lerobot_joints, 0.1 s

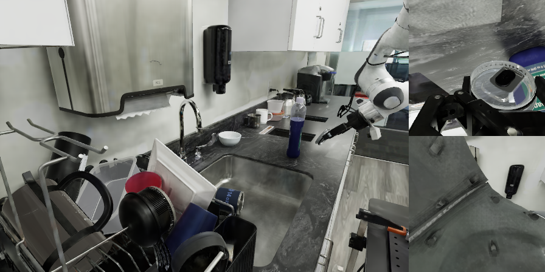R joints -61 39 -8 -107 79 131 -120, 559 368 86, -4 73 -68, -97 12 19, 79. Camera -572 251 447, 77 54 -33, 57 -82 -1
{"j1.pos": -60.8, "j2.pos": 39.1, "j3.pos": -7.9, "j4.pos": -107.2, "j5.pos": 79.2, "j6.pos": 130.7, "j7.pos": -119.7, "grip.pos": 89}

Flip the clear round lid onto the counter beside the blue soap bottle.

{"j1.pos": -61.6, "j2.pos": 40.1, "j3.pos": -7.4, "j4.pos": -106.2, "j5.pos": 79.5, "j6.pos": 129.9, "j7.pos": -120.3, "grip.pos": 43}
